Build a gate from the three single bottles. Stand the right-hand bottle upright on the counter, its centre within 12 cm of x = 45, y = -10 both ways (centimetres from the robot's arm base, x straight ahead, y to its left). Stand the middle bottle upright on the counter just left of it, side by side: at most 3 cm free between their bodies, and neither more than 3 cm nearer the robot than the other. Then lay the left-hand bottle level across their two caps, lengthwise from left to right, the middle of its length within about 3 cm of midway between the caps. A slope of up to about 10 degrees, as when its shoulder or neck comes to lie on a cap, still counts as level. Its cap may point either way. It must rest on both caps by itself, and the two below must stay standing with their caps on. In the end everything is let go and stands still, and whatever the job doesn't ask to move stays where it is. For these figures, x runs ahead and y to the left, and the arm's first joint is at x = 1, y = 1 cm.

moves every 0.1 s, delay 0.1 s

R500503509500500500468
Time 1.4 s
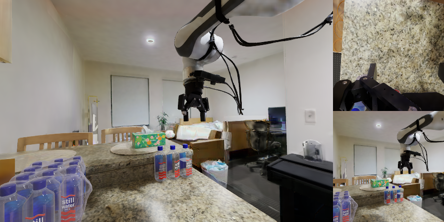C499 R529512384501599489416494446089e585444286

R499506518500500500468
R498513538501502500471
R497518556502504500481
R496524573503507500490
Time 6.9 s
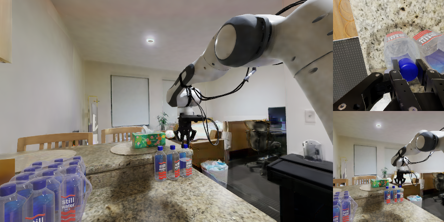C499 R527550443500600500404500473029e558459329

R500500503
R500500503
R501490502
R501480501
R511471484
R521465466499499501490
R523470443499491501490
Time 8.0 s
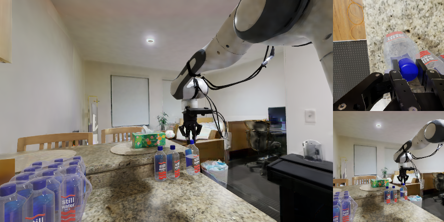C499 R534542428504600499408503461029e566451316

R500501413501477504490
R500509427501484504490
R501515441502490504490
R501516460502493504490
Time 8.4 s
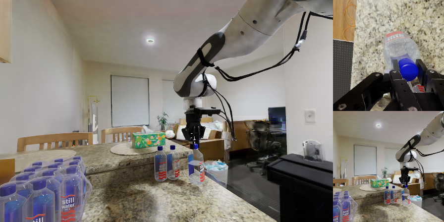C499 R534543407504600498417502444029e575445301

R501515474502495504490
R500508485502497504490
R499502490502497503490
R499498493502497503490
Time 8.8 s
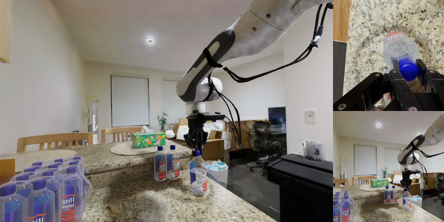C499 R534548400503600498418501442029e578444296

R499496494502497503490
R498495493501497503490
R499495493501497503490
R499495493501497503490
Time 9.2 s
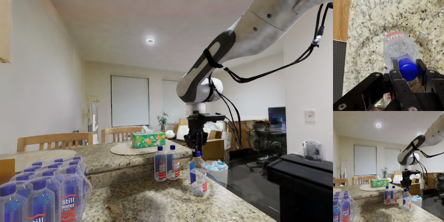C499 R534548400502600499419501442029e579444296

R499497495501498502490
R498499497
R498500499
R498501500
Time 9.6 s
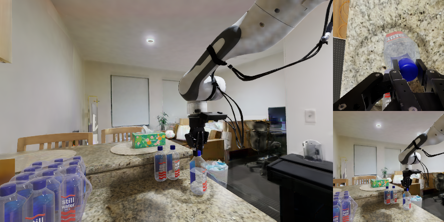C499 R535547398501600500420501440029e580444293

R498501501
R499501502
R499501502
R499501502
R499501502
R499501502
R499501502
R499501502
R499501502
hold
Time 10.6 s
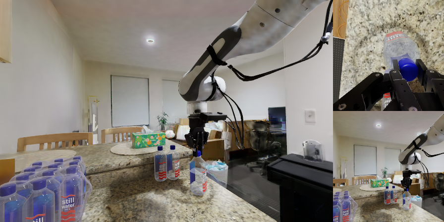C499 R534548398501600500420501440029e580444293

hold
R500498502
R500498501
hold
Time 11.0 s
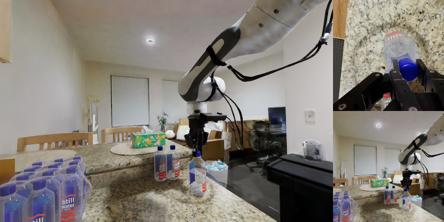C499 R534548398500600500420500440029e580444294

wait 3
R501504499
R501508499
R500511499
R500512500
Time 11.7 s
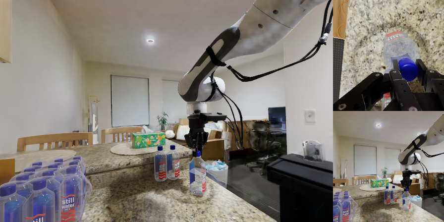C499 R534548398501600500420500440029e580444294

R500510500
R500507499
R500504499501500501533
R500502498501500501533
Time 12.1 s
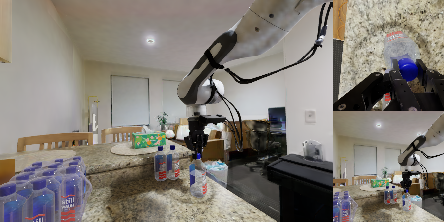C499 R534550399501600499420500441029e579444295

R500492498501500501528
R500482497500499501519
R494466506500502501510
R489454514499504500500
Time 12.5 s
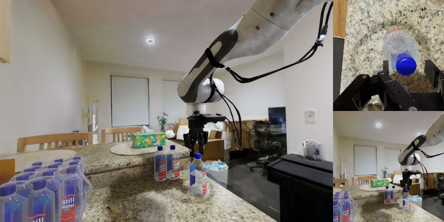C499 R533548400500600501419501441056e579444295

R477464532499511500500
R466480547498517499500
R459499558497522498500
R456512564496525496500
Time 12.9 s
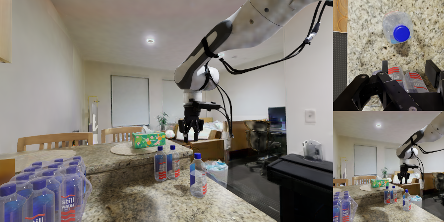C499 R527534409496600503414499449057e576445299

R457518564495523496500
R459517561495520496500
R466513553496515496500
R472509545497510497500
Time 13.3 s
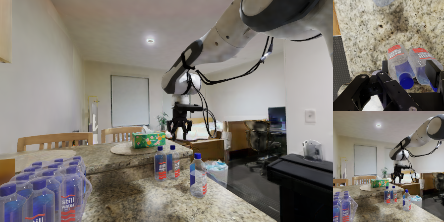C499 R515537427497600502406498467057e563450315

R481507533497507497500
R488505523497505498500
R496504513497504498500
R500504507497504498500
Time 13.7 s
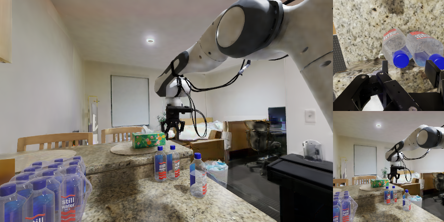C499 R508538437499600502404499470057e556457325

R503504502497504498500
R503504500497504498500
R503505498497504499500
R504506498497504499500
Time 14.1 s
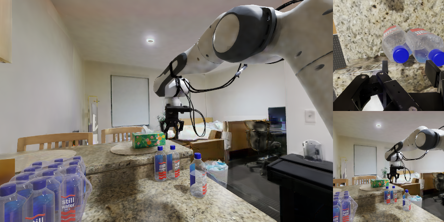C499 R507538438499600502404500471057e555458327

R503505499498503499500
R502504499
R500502499
hold
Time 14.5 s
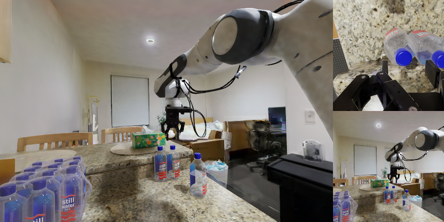C499 R509539438500600500403500474057e555459327

hold
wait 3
R501508500
R500517500
R500527500
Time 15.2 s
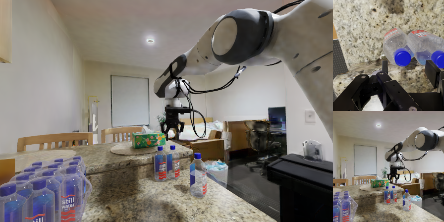C499 R508540438500600499403500474057e554459328

R500534500
R500532501
R500526501
R500515501
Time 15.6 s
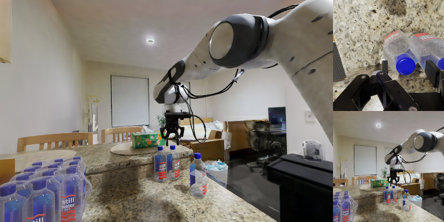C499 R508548438501600498403501474057e553460329

R500507501
R500503500
R500502500
R499503500
R499503500
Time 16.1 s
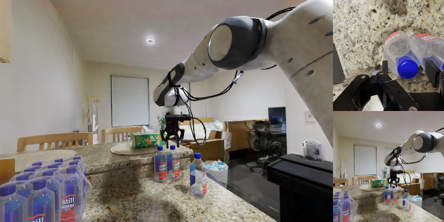C499 R508550438502600498403501474057e553461330

R500502498
R500501497
R500499497500499501460
R500497497500499501460
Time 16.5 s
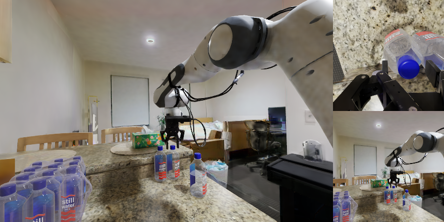C499 R508551439501600500403501475056e553461329

R500498498500499501460
R500499499500499500460
R500500500500499500466
R500501500500499500471
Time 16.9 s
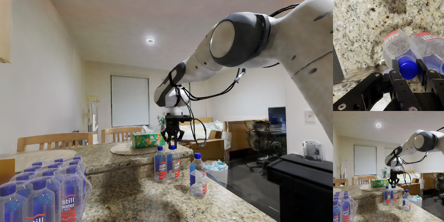C499 R508550438500600500403500475030e554460329

R500501501500499500471
R500501501500500500471
hold
hold
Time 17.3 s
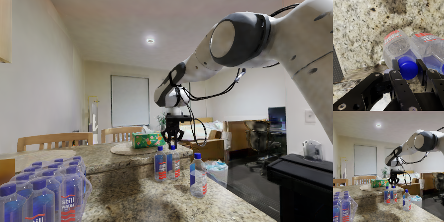C499 R508550438500600500403500474030e554460328

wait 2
R501490499
R501479498
R510471478
R520466458
R521473429499502498490
R520482408499504497490
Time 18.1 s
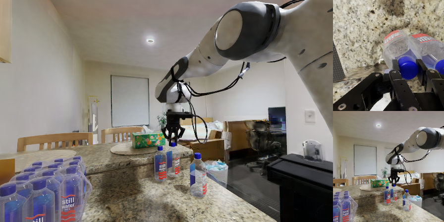C499 R509545434498600501404498474030e557456323

R514490395499506497490
R509495392501507498490
R518498402502507498490
R529498413503506498490
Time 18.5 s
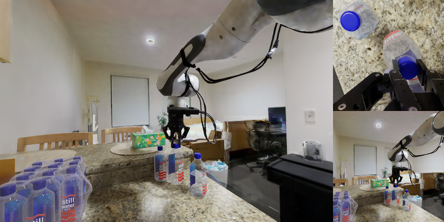C499 R511541407498600497403498478030e568447306

R535506436503505498490
R535514455504503498490
R525517475504503498490
R517517489503503498490
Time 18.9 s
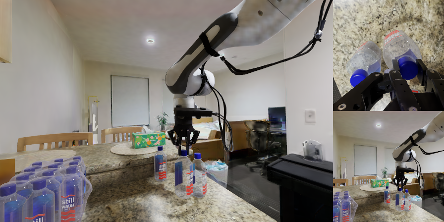C499 R518544386498600497402498480030e581444291

R511510499503503498490
R508503505503502497490
R507498507503502497490
R506495508503502497490
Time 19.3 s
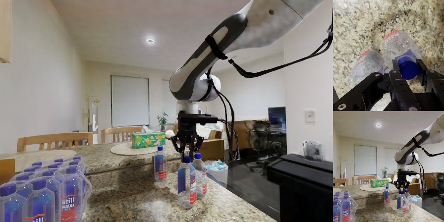C499 R520549383498600498402497480030e583444288

R506495508503502497490
R506495508503502497490
R505495506502502498490
R503495505
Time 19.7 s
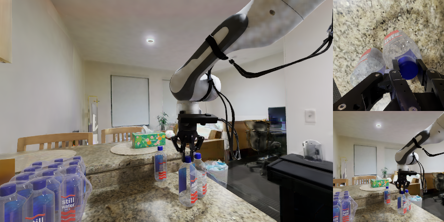C499 R521548384499600499402499481030e583444288

R501496503
R500498502
hold
hold
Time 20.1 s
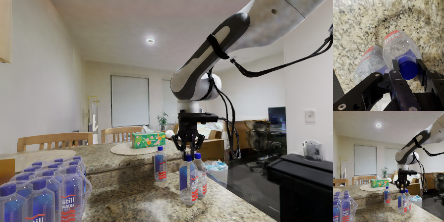C499 R522547385500600500402500482030e583444288

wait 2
R500505500
R500510500
R500513500
R500516500
R499513500
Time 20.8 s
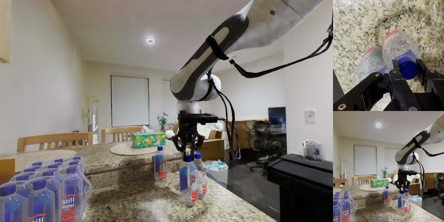C499 R522549385500600500402500482030e583444288

R499510500
R499507500500500501533
R499505500501500501533
R499496500501500501527
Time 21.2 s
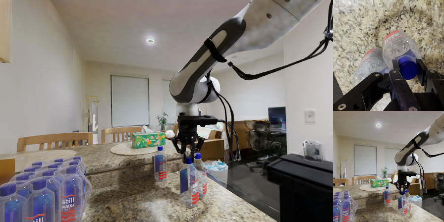C499 R522550385501600499402501482034e582444289

R500487499500500501519
R495469507501500501510
R490453515503499501500
R479458532507497502500
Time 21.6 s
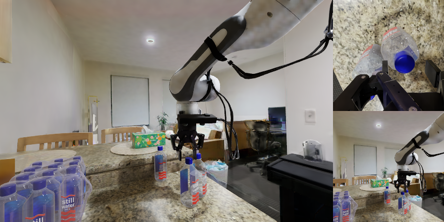C499 R521547387500600501402500482057e582444289

R469470545512495503500
R463488554516492503500
R459501561520490503500
R457508563520489503500
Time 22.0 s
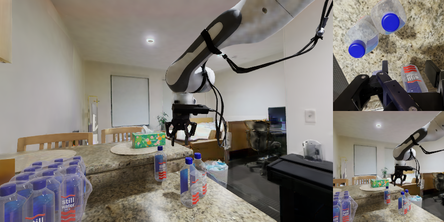C499 R513537400494599516402498479057e580444291

R457509563520489503500
R460507560517490502500
R462505557514492502500
R467504549509494500500
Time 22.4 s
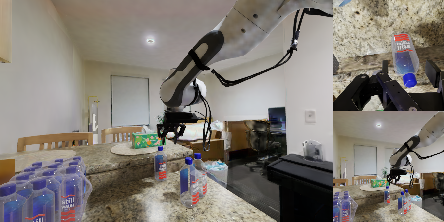C499 R502539417488593535404498471057e572445299

R471503543505495499500
R478501533502496499500
R482500526501496499500
R488500517501497499500
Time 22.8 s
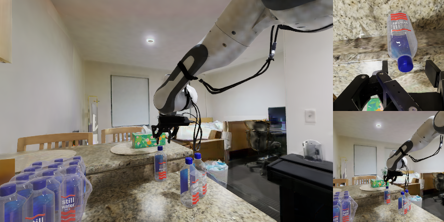C499 R495540428487591540405500469057e565447307

R492500510
R494500505
R496499503
R496499503
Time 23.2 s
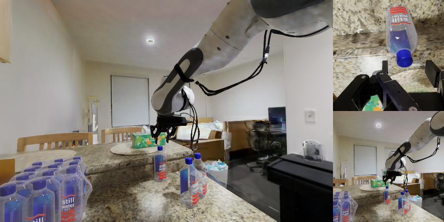C499 R493540431487590541405500469057e563448309

R496499502
R497500501
R498501500
R499501499
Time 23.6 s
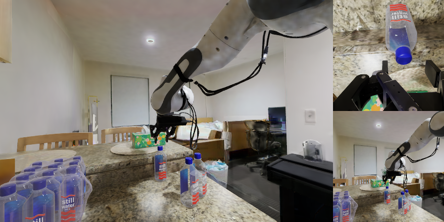C499 R492540431486590541406501467057e563449310

hold
R500500498
R501500498
R502500498
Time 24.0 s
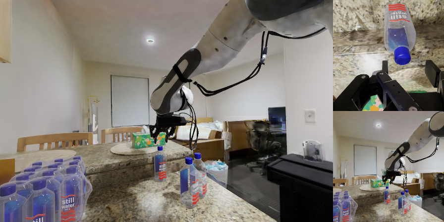C499 R492540431486590540406500467057e563449310

R502500499
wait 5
R499507502500499500500
R498515506500498500500
R497524510
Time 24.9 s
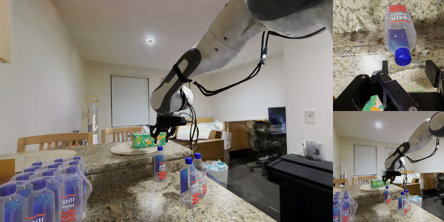C499 R492541431486591540406501466057e562449310

R495530514500497500500
R494527516
R495522516
R496513514
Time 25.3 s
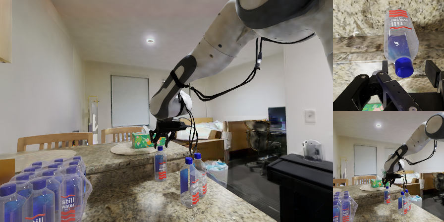C499 R491548432486592537407501464057e560450313

R498506512503500502500
R499501510503500502500
R500500509
R500500508
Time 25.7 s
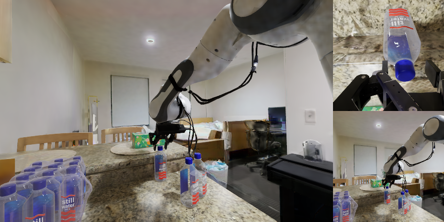C499 R491550434486592538407501464057e558452315

R500501507
R500502505
R499503503
R498502501500500500460
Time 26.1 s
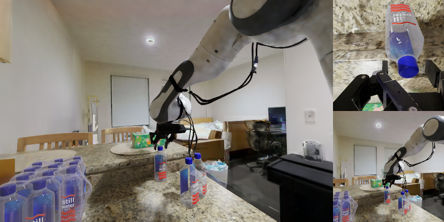C499 R491550436485591539407500464057e558452315

R498501499500500500460
R499500499500500500460
R499499499500500500460
R500499500500500500466
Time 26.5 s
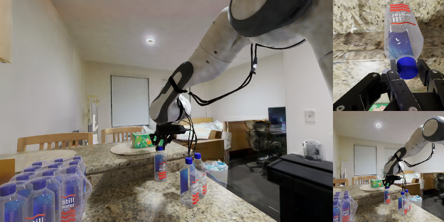C499 R490550436485591540407500464032e558452316

R501499500500500500472
R501499500500500500472
R501499500500500500472
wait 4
R501490498
R502481496
R509466490493503501490
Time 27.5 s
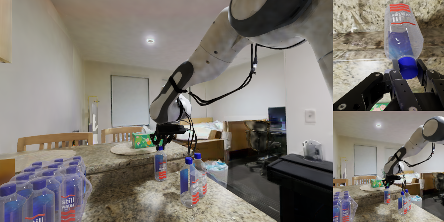C499 R490550436485590540407500464029e558452315

R516455483486507502490
R524454478474512504490
R528457476466516505490
R530468478461519506490
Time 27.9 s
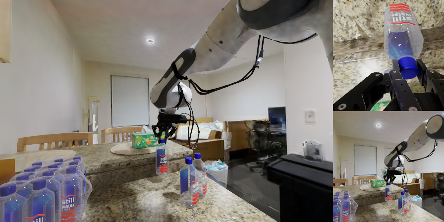C499 R495539432485595526404492473029e561450314

R529478482458521507490
R527488487457522507490
R525496491455524506490
R524500493454525504490
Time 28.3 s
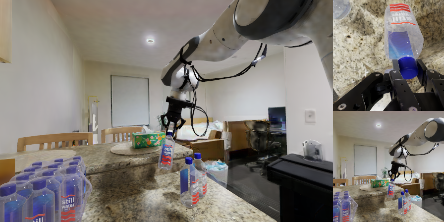C499 R505530423477596488403476498029e563452319

R524501494454525504490
R525500494454524503490
R527498493453524503490
R531496491454523502490
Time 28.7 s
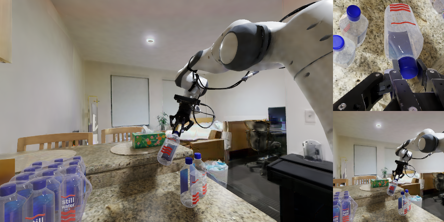C499 R513529419461580453409475532029e564461335

R534495489454523502490
R543494484460519501490
R550493479465516500490
R553500475476510498490
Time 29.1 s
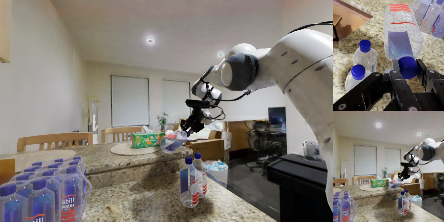C499 R525528416445552435420487558029e571470346

R551507472485507497490
R536517475490504496490
R525525476494501496490
R514523478495499495490
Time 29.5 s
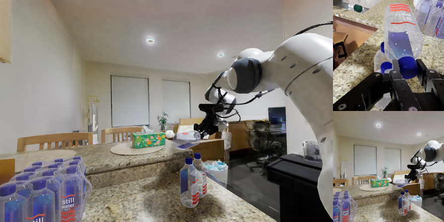C499 R539531412439542433425494566029e576471348

R507521482496499495490
R504514487498500495490
R503510489498500495490
R503507490498500494490
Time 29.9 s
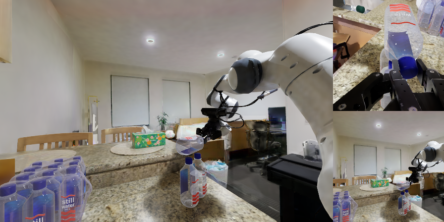C499 R541535410438540432425495565029e577471348

R503505491498499494490
R503505491499499494490
R503505491499499494490
R503503492499500495490
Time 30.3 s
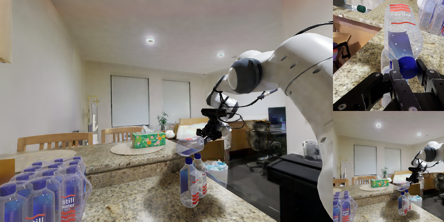C499 R541536409439541431424496565029e576471347

R502501494499501496490
R501499496
R501499498
hold
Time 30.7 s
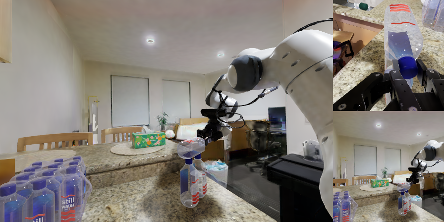C499 R542537407441542431424499565029e576469346

hold
hold
hold
hold
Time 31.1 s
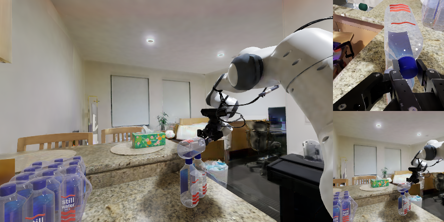C499 R542537407441543432424500565029e576469346

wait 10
R499503502
R500507502
R500509502
R500510501
R500509500
